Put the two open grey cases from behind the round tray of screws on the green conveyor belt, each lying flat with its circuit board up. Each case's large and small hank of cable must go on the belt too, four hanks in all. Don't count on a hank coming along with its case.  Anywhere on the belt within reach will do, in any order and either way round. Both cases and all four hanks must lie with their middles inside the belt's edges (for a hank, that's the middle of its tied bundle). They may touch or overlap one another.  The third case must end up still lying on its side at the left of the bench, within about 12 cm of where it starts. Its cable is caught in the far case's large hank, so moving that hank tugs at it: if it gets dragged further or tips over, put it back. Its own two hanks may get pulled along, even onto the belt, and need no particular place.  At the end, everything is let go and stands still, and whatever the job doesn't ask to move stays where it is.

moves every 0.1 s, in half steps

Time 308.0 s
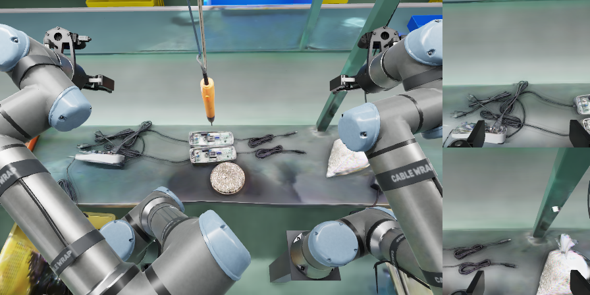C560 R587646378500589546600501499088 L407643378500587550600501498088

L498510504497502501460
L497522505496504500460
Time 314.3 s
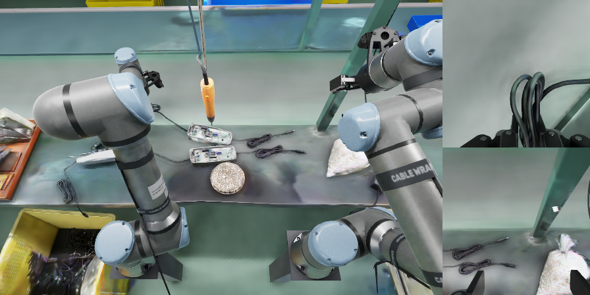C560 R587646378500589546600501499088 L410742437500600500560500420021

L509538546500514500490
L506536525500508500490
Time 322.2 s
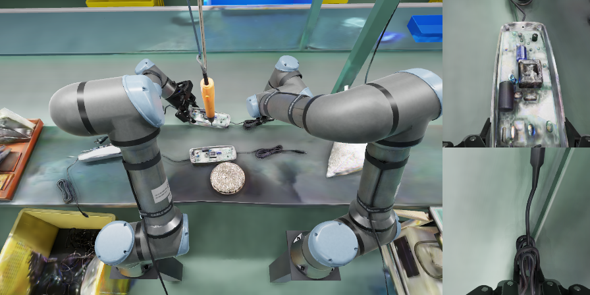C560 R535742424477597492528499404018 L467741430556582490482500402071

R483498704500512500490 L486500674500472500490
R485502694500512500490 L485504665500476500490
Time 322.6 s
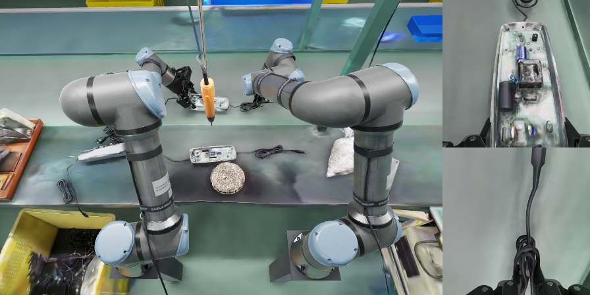C560 R533742448476597494524499403018 L465742451557582496493500400071

R490514641500508500490 L490516621500484500490
R491518619500506500490 L492520602500486500490
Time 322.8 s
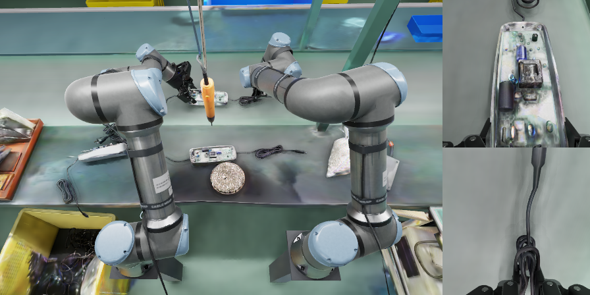C560 R532743457476597494522499402018 L464742459557582498497500400071

R494520583 L495522573500492500490
R498524556 L497526549
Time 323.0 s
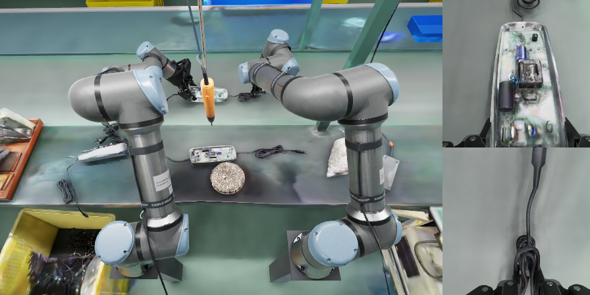C560 R532744462476597494521499402018 L464743463557582499499500400071

R499522535 L497524530
R502522521 L499524517
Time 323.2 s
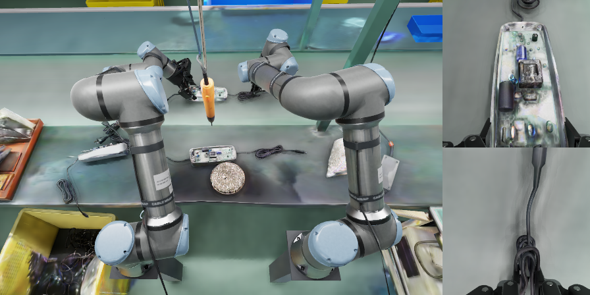C560 R532746465476597494521499402018 L464745465557582500499500400071

R501514512500500500525 L499518511500500500517
R501510507500500500525 L499512506500500500517
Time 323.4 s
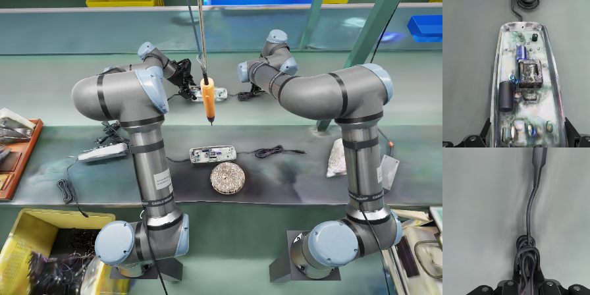C560 R532748466476597494521499402018 L464747466557582500500500400071

R502504505502500501525 L500508504500500500517
R500500504502500501525 L501504503500500500517
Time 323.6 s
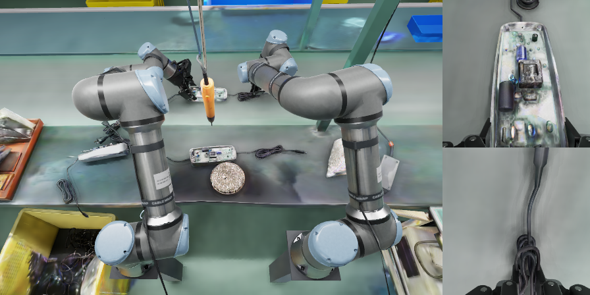C560 R531748466476597494521499402028 L464747466557582500499500400079

R501498503502500501523 L501502503500500500517
R502500501500500500506
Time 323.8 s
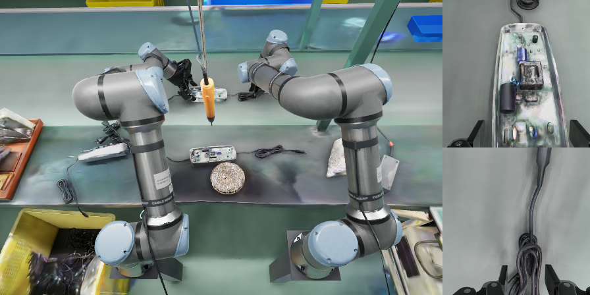C560 R531748466476597495521500402042 L464747466557582500499500400088

hold
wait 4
R505480498 L486484496
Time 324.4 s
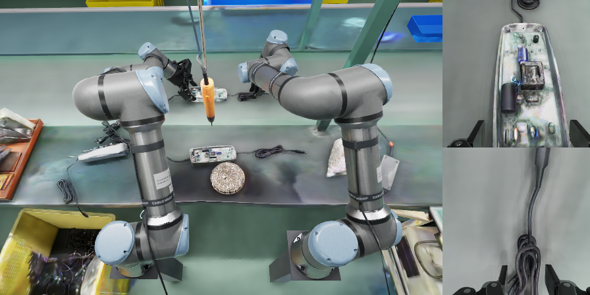C560 R532748466476597494521499402042 L464747467557582500499500400088

R508462497 L473470492
R518432491 L457444484
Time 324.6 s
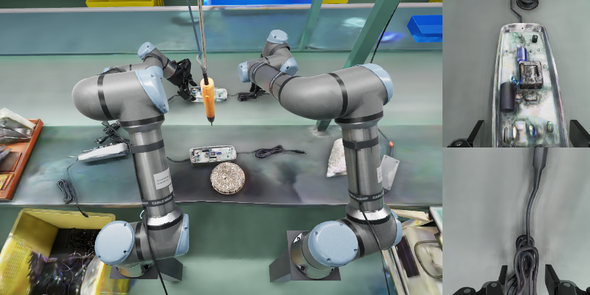C560 R532747466476597494521499402042 L463746466557582499499499400088

R524404487 L442422478
R528402473 L452418460
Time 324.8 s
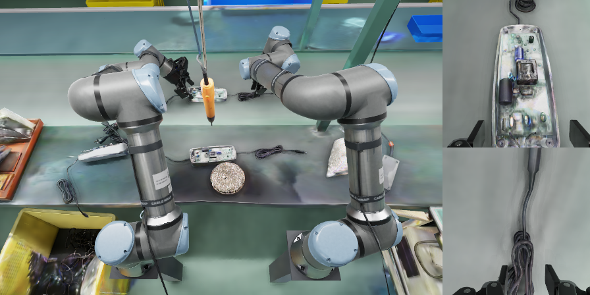C560 R534742465476597494521499402042 L460742465557582499499500400088

R528406462 L464418448500498500500
R530418430 L480424416
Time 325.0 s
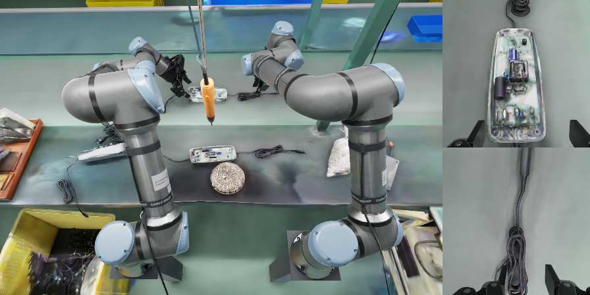C560 R535736463476597494521499402042 L457737462557582499500500400088

R528426405 L490430388500494500500
R528434372 L498436356500492500500
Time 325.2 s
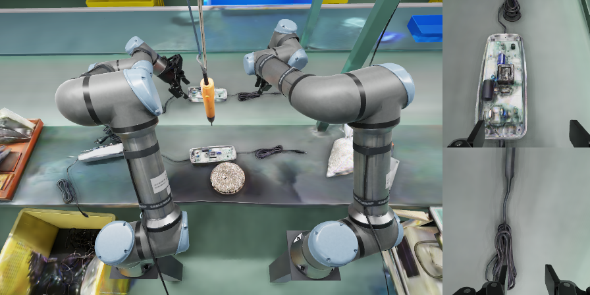C560 R537732458476597494521499402042 L457733456557582500500499400088

R528440350 L501440331502490501500
R526450334 L505450313500490500500
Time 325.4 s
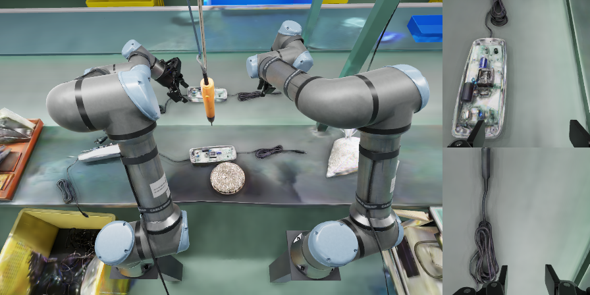C560 R539728449476597494521499402042 L457729446557582501502499400088

R526460325 L507458305500490500500
R526472325 L507472303500490500500
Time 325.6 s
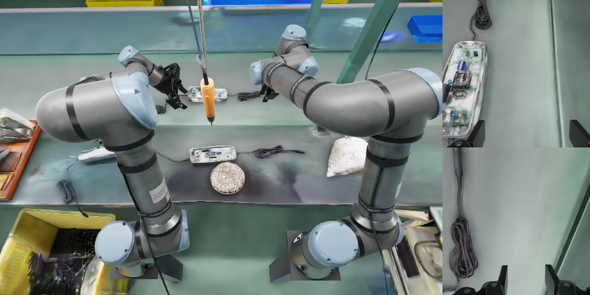C560 R541725439476597494521499402042 L457726435557582502504499400088

R527482327 L508482307500490500500
R528492326 L507492303502490501500
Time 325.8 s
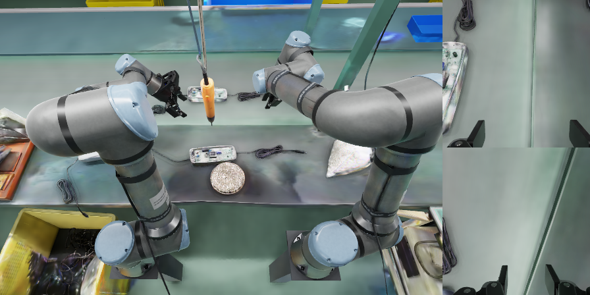C560 R542724428476597494521499402042 L458725423557582503506499400088

R529498322 L507498298502490501500
R531502318 L509502295502490501500
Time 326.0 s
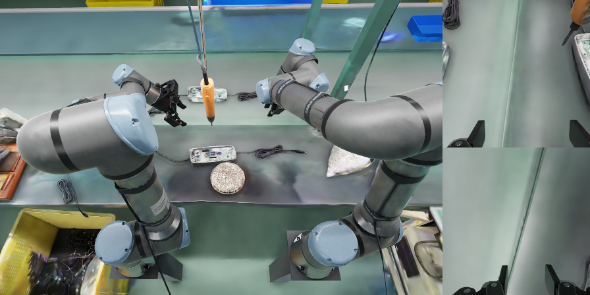C560 R544724418476597494521499402042 L458725411557582504509499400088

R532504316 L508504292502492501500
R531504327 L507506303500492500500
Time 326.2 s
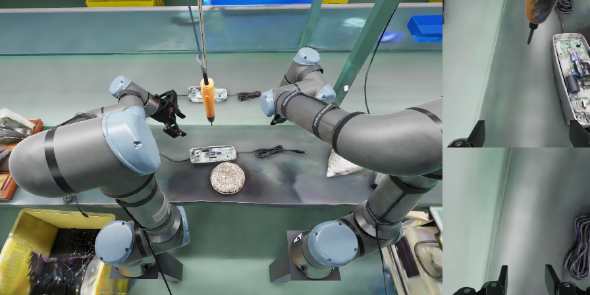C560 R546724409476597494521499402042 L459725402557582505510500401088

R529506337 L508508316500492500500
R524506368 L505508350500494500500
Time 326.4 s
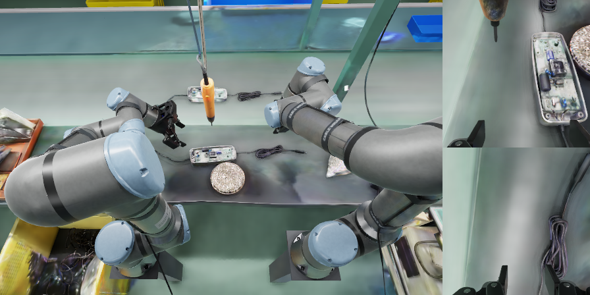C560 R548724397476597494521499402042 L459725387557582507512500401088

R518504394 L504508381
R513504429 L503506422
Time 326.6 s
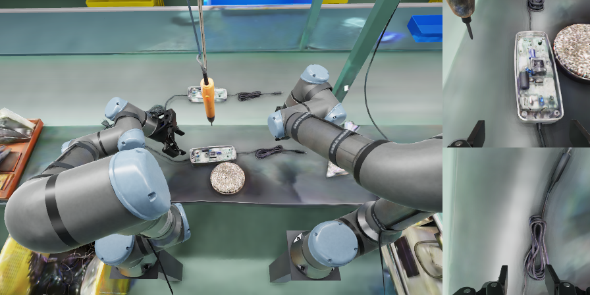C560 R549724390476597494521499402042 L459725380557582507513500401088

R507502457 L502504453
R504500478 L501502474
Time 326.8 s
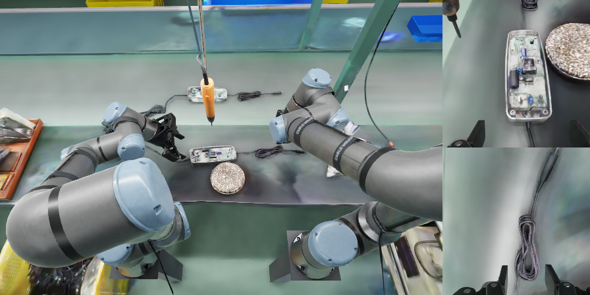C560 R550725387476597494521499402042 L460726376557582507513500401088

R501500489 L500502487
R500500496 L499500493
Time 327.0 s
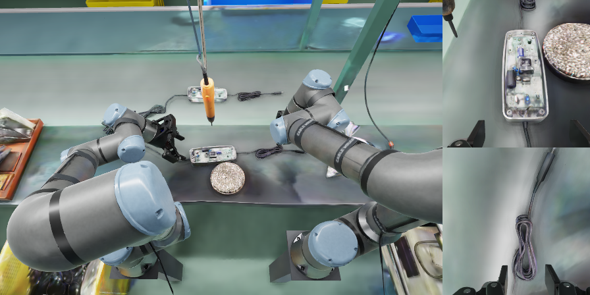C560 R550725386476597494521499402042 L460726375557582508513500401088

L500500496
hold
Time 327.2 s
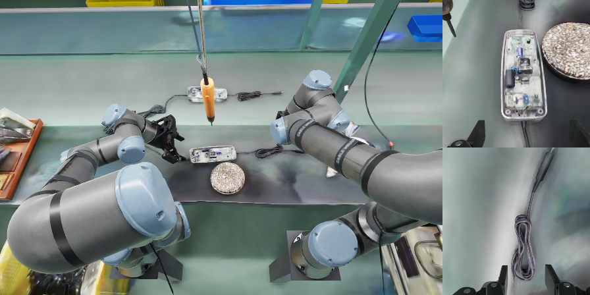C560 R550725386476597494521499402042 L460726375557582508513500401088

hold
hold
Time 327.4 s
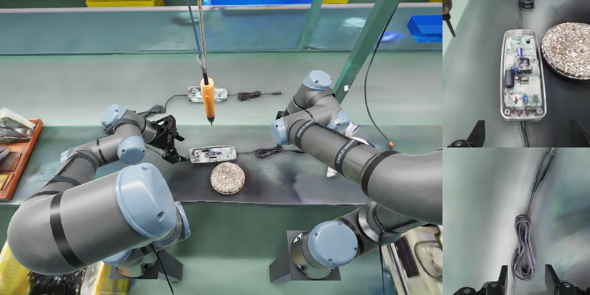C560 R550725386476597495521500402042 L460726375557582508514500401088

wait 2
R502508501 L504506502
R502516501 L509512504
R504532500500496500500 L520524505500498500500
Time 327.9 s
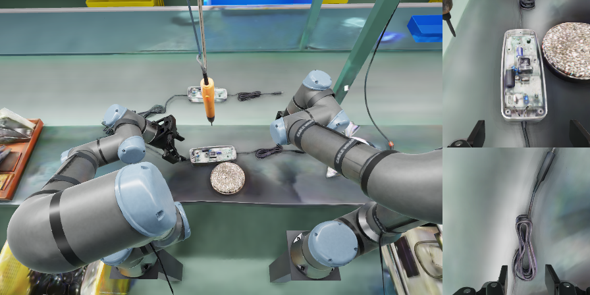C560 R550725386476597495521500402042 L460726375556582508514500401088

R508548497 L529536504
R510558498500494500500 L536544503
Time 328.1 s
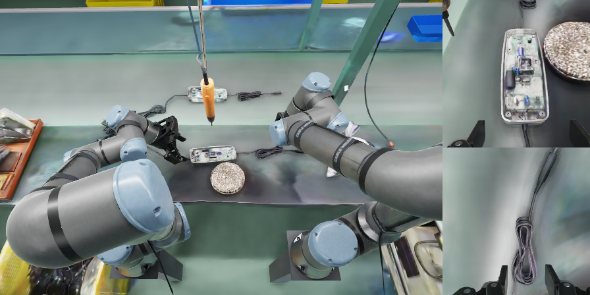C560 R550728386476597494522500402042 L461728375556582508514500401088

R510564498500494500500 L540548503
R506564496 L540552503
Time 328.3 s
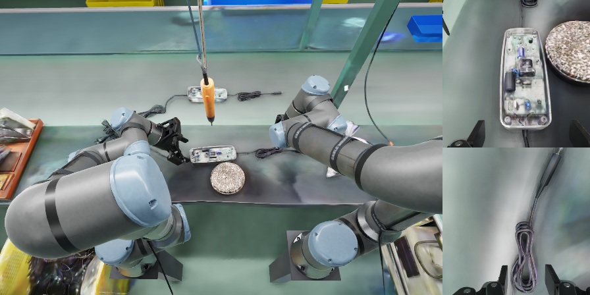C560 R551731386476597494523500403042 L464731376556582508514500401088

R502562496 L540552503
R498560495 L540554503
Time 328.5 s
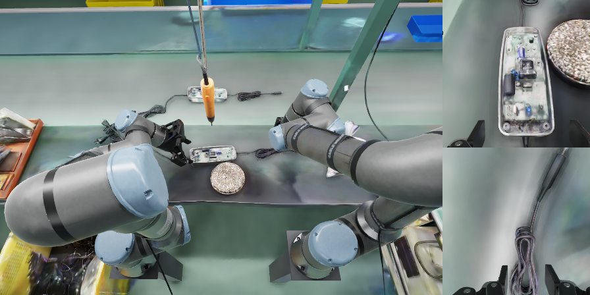C560 R551735386476597494524500403042 L466734376556582508514500401088

R494558495 L540556503
R489554495 L540554503
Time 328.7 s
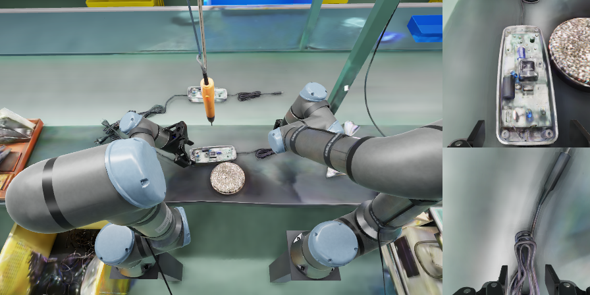C560 R551738386476597494524500403042 L468737376556582508514500401088

R487550494 L538554504
R489542495 L531544504
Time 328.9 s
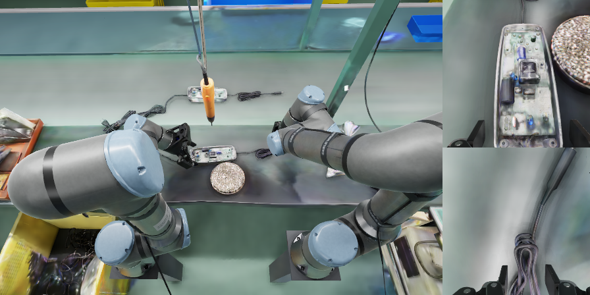C560 R550742385476597494524500403042 L471741377556582508514500401088

R489534495 L525536503
R493522497500500500460 L517522501500500500460
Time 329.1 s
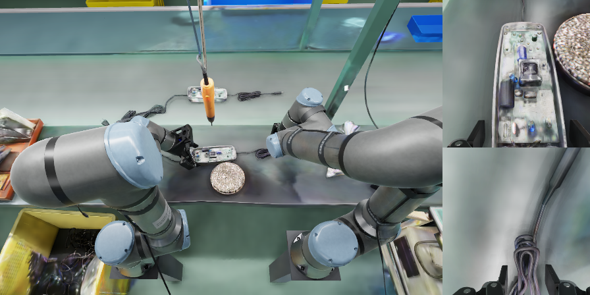C560 R549744385476597494524500403042 L472743377556582508514500401088

R496512498500500500460 L509512500500500500460
R499506497500500500460 L505504498500500500460
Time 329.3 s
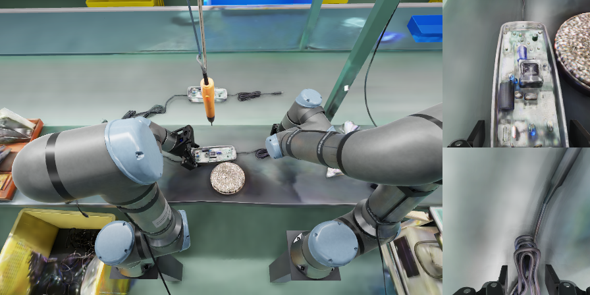C560 R549745385476597494524500403038 L473744377556582508514500401082

hold
R501502498500500500468 L501500498501500498460
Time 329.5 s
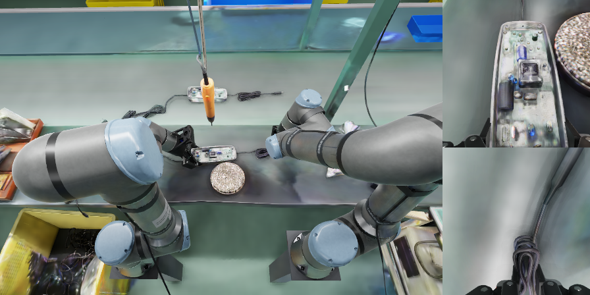C560 R549745385476597494524500403017 L473744377556582508515500401071

R501502498500500500482 L501500498501500498460
R501502498498500499484 L501500498501500498460
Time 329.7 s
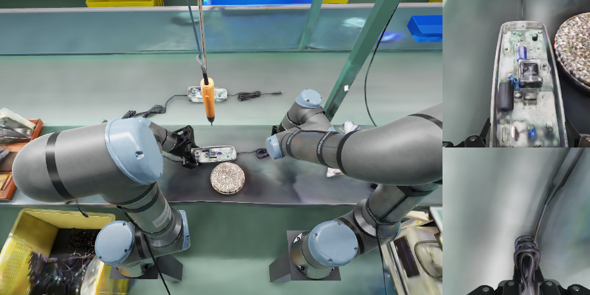C560 R549745385476597494524500403016 L473744377557582508515500401071

R501502498498500499484 L501500498500500500460
R501502498498500499484
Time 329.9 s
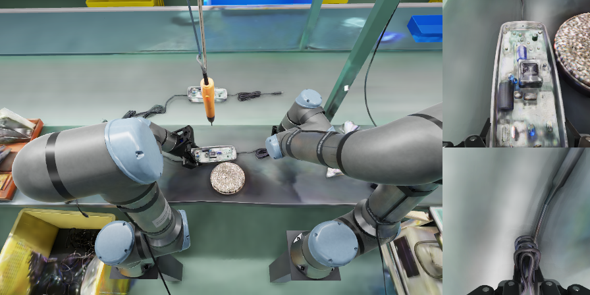C560 R549745385476597494524500403016 L473744377557582508515500401071

hold
R498494504 L498494504
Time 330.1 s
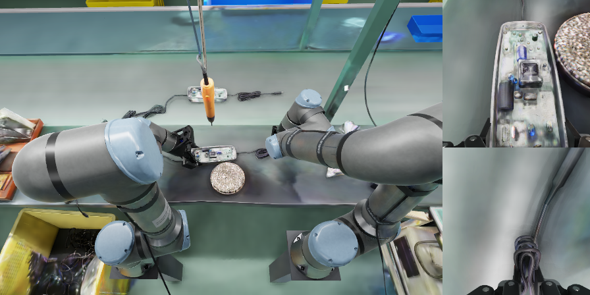C560 R549745385476597494524500403016 L473744377557582508515500401071

R497488507 L498490510
R492484518 L494486522
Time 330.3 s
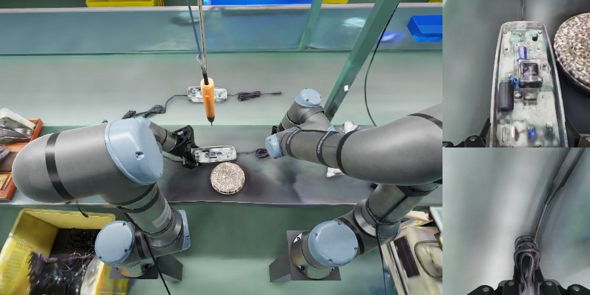C560 R549745385476597493524499403016 L473744377557582508515500401071

R487478529 L490482535
R474480561 L479484570500502500490
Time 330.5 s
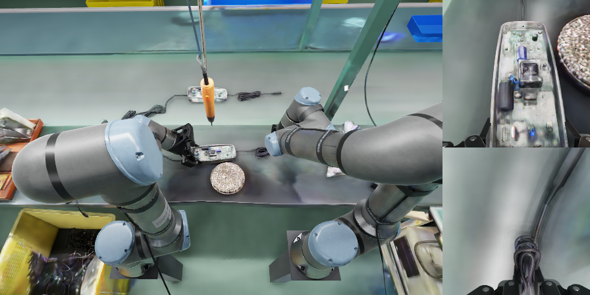C560 R548743386477597493524499403016 L472743379556582508515500401071

R463484589 L469486600500506500490
R448488626502502501490 L455490645500510500490
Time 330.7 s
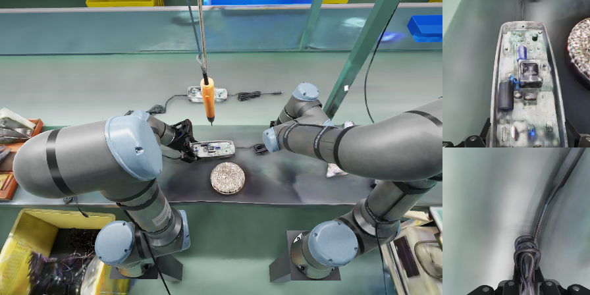C560 R547743389476597493524499403016 L471742382557582508514500401071

R437492656 L444494679500514500490
R431494669502504501490 L439496694500516500490
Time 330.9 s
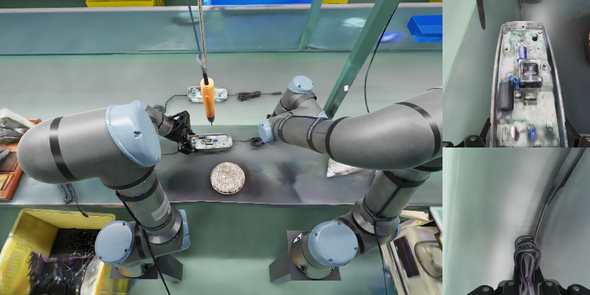C560 R542742400476597494523500403016 L468741394557582506511500401071

R428496674 L436498700500516500490
R432500667 L438502692500514500490
